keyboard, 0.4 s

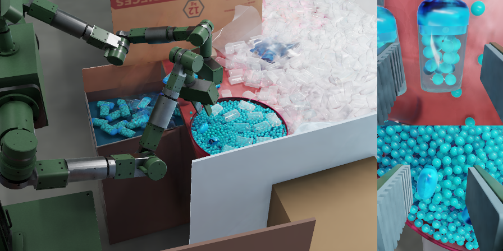R 52 1322 1542, 31 93 18, 84 -18 -52, 33. L 62 1410 1756, 1 100 0, 56 0 -83, 47. Camera 1461, 0 67 74, 100 0 0

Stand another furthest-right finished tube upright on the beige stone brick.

R> x1 L> d6 f9 w1 e1
